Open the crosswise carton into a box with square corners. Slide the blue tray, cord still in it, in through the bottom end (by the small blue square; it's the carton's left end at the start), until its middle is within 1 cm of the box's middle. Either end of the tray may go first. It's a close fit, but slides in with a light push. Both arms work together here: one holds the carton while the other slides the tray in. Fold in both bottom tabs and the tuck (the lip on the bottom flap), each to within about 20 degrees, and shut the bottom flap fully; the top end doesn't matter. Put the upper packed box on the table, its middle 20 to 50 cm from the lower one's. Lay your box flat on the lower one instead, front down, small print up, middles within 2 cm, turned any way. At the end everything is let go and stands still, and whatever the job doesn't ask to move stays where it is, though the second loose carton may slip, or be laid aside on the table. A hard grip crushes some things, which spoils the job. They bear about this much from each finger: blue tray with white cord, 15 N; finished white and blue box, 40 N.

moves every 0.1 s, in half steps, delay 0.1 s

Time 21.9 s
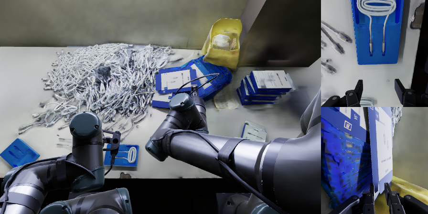C563 R538662363509536593483409537023 L430672285479598497497496400064

R497490499500500500478
R497490499500500500489
R497488499500500500490
R498486501
R496480501
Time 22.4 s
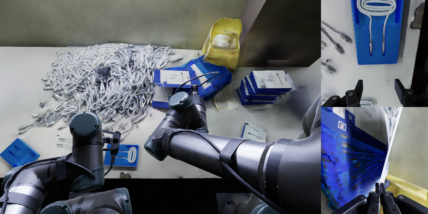C563 R537660363509536593483409537004 L430672285479598497497496400064

R497476502
R495472503
R493470505
R493468505
R495478503
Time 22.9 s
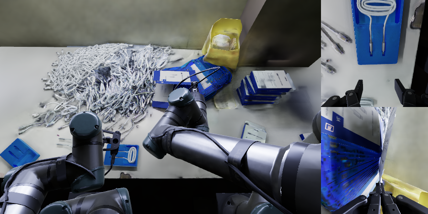C563 R536654364509536593483409537001 L430672285479598497497496400064

R498476504
R499474503
R501466504
R501466502
R499466503
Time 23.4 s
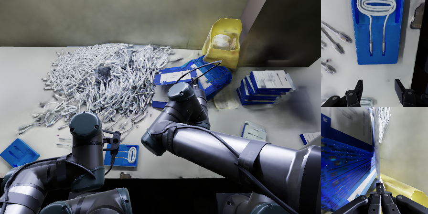C563 R536648365509536593483409537001 L430672285479598497497496400064

R499466503
R499474503
R502474499493502497500
R502474496487504495500
R501468494481506494500
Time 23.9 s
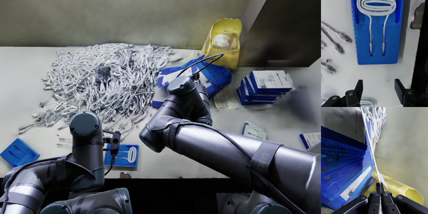C563 R536642365510539591482411541001 L430672285479598497497496400064

R501480494485506496500
R500480493482506495500
R500478490477508491500
R499478491477506491500
R502480489477508491500
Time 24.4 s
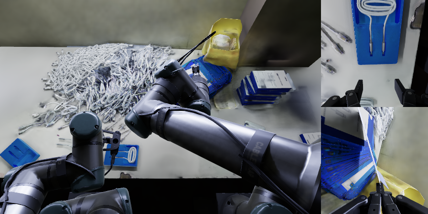C563 R536636363518553583479420556001 L430672285479598497497496400064

R502478489474508491500
R500478490477508491500
R500478490477508491500
R501478487476508490500
R502478489477508491500
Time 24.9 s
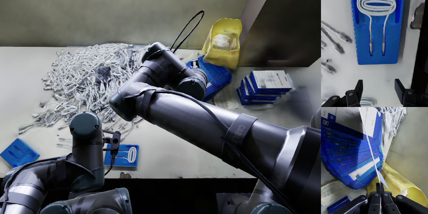C563 R536632360526564572478431569001 L430672285479598497497496400064

R502480489477506491500
R502476489474508491500
R500478490477508491500
R502478489477508491500
R501478487474508491500
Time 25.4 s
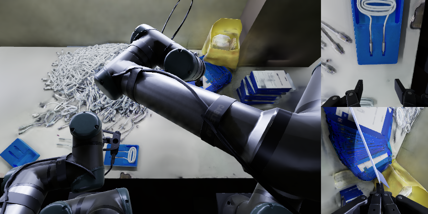C563 R536626358535575557478448582001 L430672285479598497497496400064

R500478490477506491500
R500480490477508491500
R502478489477508491500
R502478489477508491500
R502480489480506492500
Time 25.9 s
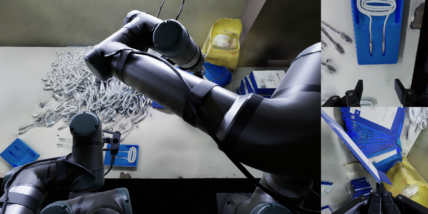C563 R537621355543581539480466592001 L430672285479598497497496400064

R500482490480506492500
R500482490480506492500
R500486493484506494500
R501486494487504495500
R501488494487504495500
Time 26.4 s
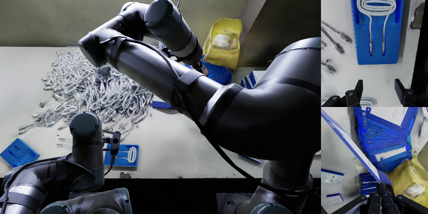C563 R537617353550583524483482597001 L430672285479598497497496400064

R503488493487504495500
R501490494488504496500
R501490494491504497500
R499490496491502497500
R499492496492502496500
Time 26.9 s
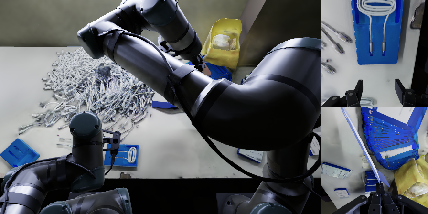C563 R537615352553583516485490598001 L430672285479598497497496400064

R501494497493502497500
R501496497493502497500
R501494497493502497500
R501494497493502497500
R501494497494502499500
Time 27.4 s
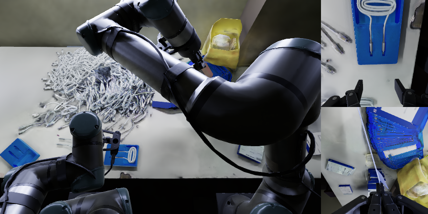C563 R537613351555583511487496599001 L430672285479598497497496400064

R501496497494502499500
R501496497493502497500
R501496497495502496500
R501494497496502498500
R501494497496502498500
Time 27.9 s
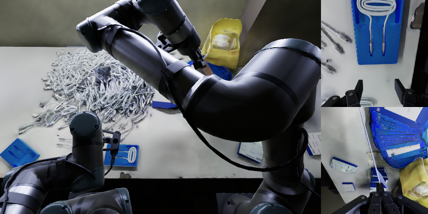C563 R537612351556582506488501599001 L430672285479598497497496400064

R501494497494502499500
R501496497493502497500
R501496497494502499500
hold
hold
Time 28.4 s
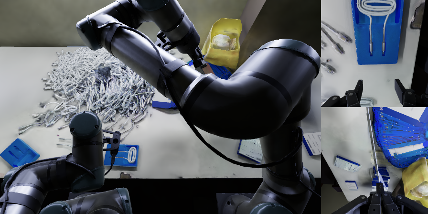C563 R537611350557582502490504599001 L430672285479598497497496400064

hold
hold
hold
hold
hold
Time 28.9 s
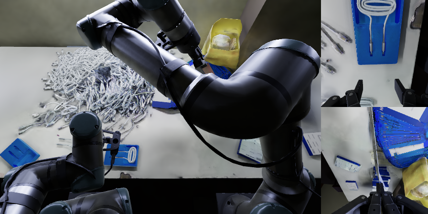C563 R537611350557582502490505599001 L430672285479598497497496400064

R503502498497498499500
R513508494494496502500
R525520488490492507500
R539530479486488512500
R550538471482484517500
R559546462479480519500
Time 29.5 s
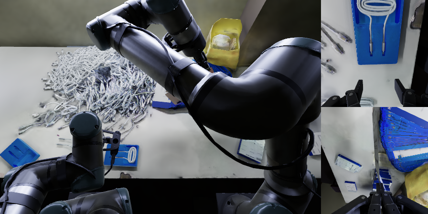C563 R542615347554584499484512598001 L430672285479598497497496400064

R566552455477478523500
R569558448478474525500
R573562443478470527500
R569566438480468528500
R568566432483466528500
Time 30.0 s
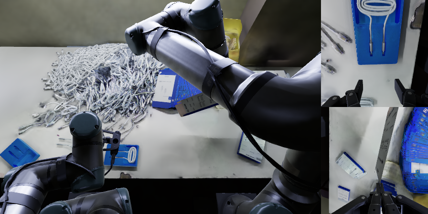C563 R557628336538592492461523589001 L430672285479598497497496400064

R564564430488466528500
R559562431490466528500
R553558432492466527500
R545554435495468525500
R537546441497472521500
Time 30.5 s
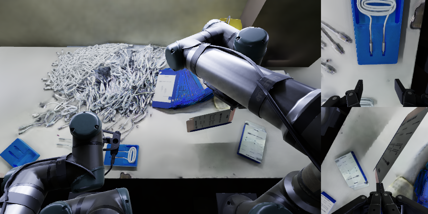C563 R571643320519598491434520572001 L430672285479598497497496400064

R529538451500478517500
R521528464501484512500
R511516478502490506500
R503506491
hold
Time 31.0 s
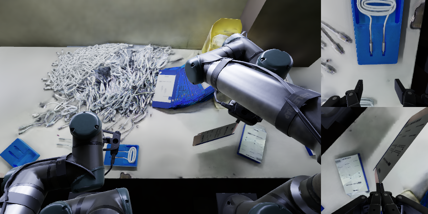C563 R577650311510599492423513562001 L430672285479598497497496400064

hold
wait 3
R498512501
R498524501
R498524501
R497520502
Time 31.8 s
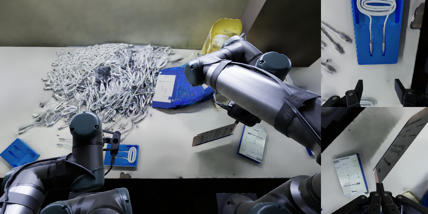C563 R576653312510599493422512562001 L430672285479598497497496400064

R493520505
R487520509
R481514515
R476510519
R476508521
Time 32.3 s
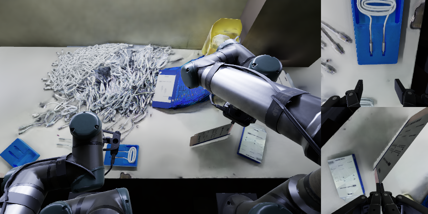C563 R573656314510599493422513562001 L430672285479598497497496400064

R483506514
R481504515
R480504516
R480504516
R481506515
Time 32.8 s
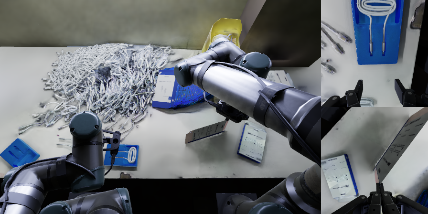C563 R569657317510599493422512562001 L430672285479598497497496400064

R480506516
R480504516
R480506516501500502500
R478508517502500503500
R481508515
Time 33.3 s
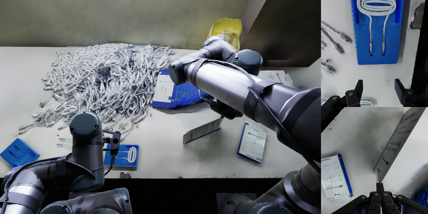C563 R565658321510599493422512562001 L430672285479598497497496400064

R480510514503500505500
R481510515503500505500
R481510515503500505500
R481512515502500503500
R480516516503500505500
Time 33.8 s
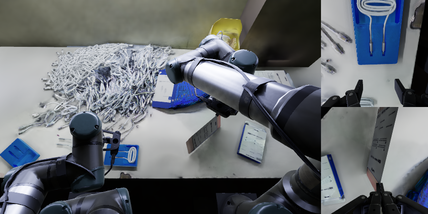C563 R560660324506600496422507562001 L430672285479598497497496400064

R483514514
R485514513503500505500
R483516514
R483518514502500503500
R485520513502502503500
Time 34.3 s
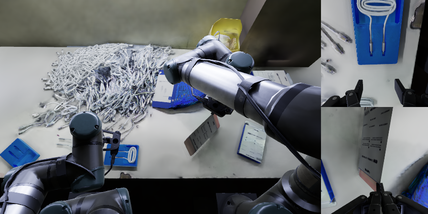C563 R556664327503600498421503562001 L430672285479598497497496400064

R486522512503502505500
R488520511
R488522508
R487524509
R488522511
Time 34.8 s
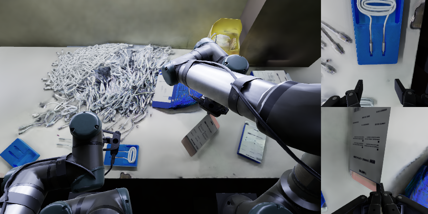C563 R553668330500600500422500562001 L430672285479598497497496400064

R490520510
R493520507
R492522506
R495518506
R495516503
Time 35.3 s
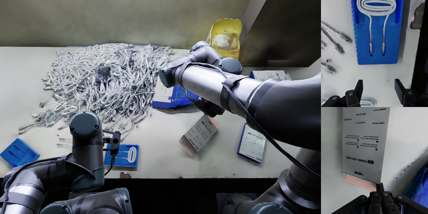C563 R551673331500600500422501562001 L430672285479598497497496400064

R496516505
R497516502
R497516502
R497512502
R498510501
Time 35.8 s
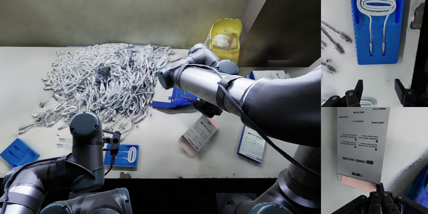C563 R550676332500600500422500562001 L430672285479598497497496400064

R498508501
R498510501
R500512500
R500510500
R500510500
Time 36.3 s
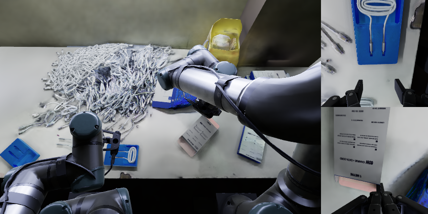C563 R550678332500600500422500562001 L430672285479598497497496400064

R500508500
R500508500
R500508500
R500508500
R500506500
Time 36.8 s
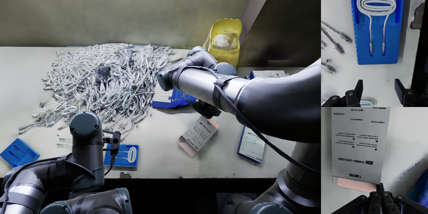C563 R550679332500600500422500562001 L430672285479598497497496400064

R502506499
R502506499
R502508499
R500508500
R502508499
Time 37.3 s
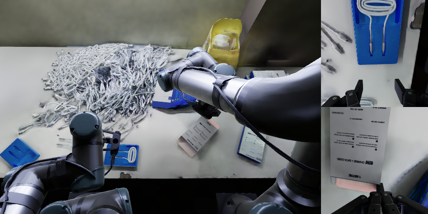C563 R550680333500600500422500562001 L430672285479598497497496400064

R502508499
R502506499
R500504500
hold
hold
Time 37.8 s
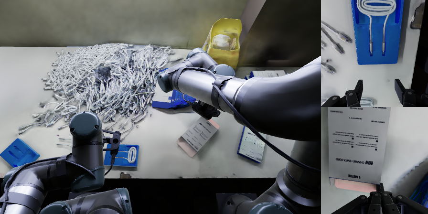C563 R550681332500600500422500562001 L430672285479598497497496400064

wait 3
R500502500 L500512500
R500502500502500499500 L502524499502500503500
L502524499
R500502500503498498500 L502524499501502504500
R500502500 L500526500
L501526497499502503500
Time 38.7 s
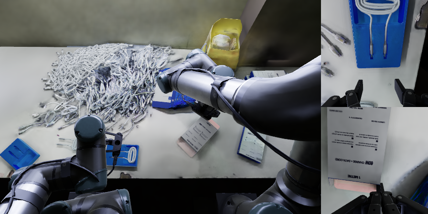C563 R550682332501600501421501562001 L430677285477597498497497400064

R500502500503500498500 L501524497
R500502500 L502526499
R500504500 L504524499
R500502500502500499500 L509518499
L521508498
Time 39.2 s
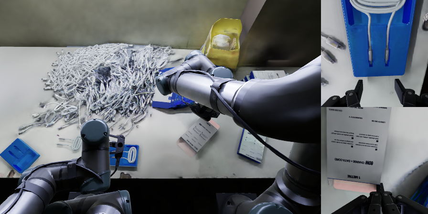C563 R550682332502600502421500562001 L431682284476597498496497400064

L528506498503500501500
L524500500
L523500501
L526500499
L522500500
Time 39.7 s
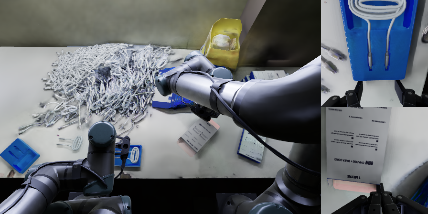C563 R550682332503600503421500562001 L436683284476597499496498400064

L522500500503500501500
L524500500
L523500501
L522498500
L525498498
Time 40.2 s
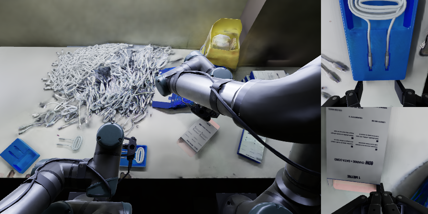C563 R550682332503600503421500562001 L442683284476597500496500400064

L523498499
L523500501501500497500
L524500500
L524500500
L524500500501500497500
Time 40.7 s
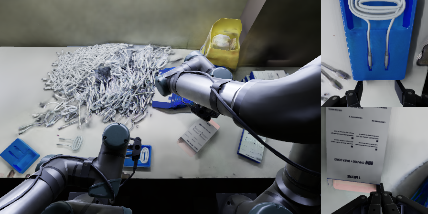C563 R550682332503600503421500562001 L448683283477597501496500400064

L527500501499500496500
L524500500
L523500499499500496500
L526500499
L524500500
